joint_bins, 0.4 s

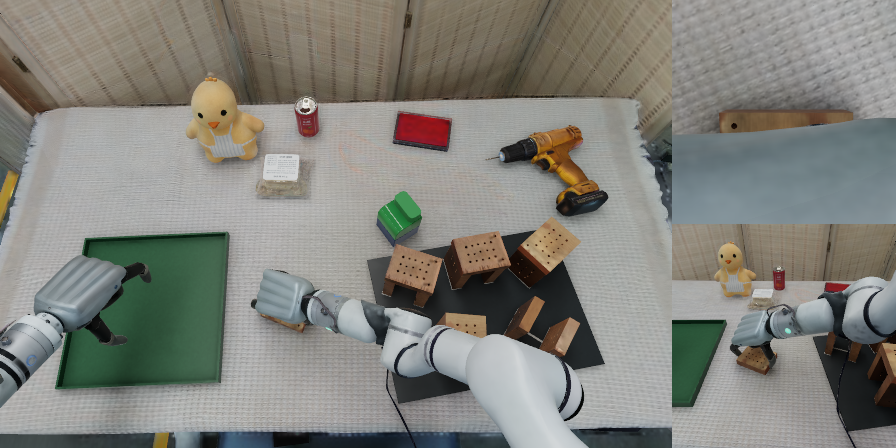R joints 81 -109 3 -48 -92 24 -1, 418 82 17, -19 9 -98, 40 91 0, 86, tips -23 76 141, -27 150 150, -37 81 95, -41 87 70, -53 92 57. L joints -47 -40 5 -111 69 42 4, 381 301 201, -9 -33 -94, 97 -26 0, 86, tips 0 74 139, 12 150 148, 23 82 97, 37 84 82, 59 86 88. Camera 197 -27 902, 41 1 -91, -3 -100 -2

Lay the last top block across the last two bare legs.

127 132 134 120 136 123 114 103 128 128 128 128 128 128 128 128 128 128 128 128 128 128 128 128 128 128 128 128 128 128 222 128 128 128 128 128 128 128 128 128 128 128 128 128 128 128
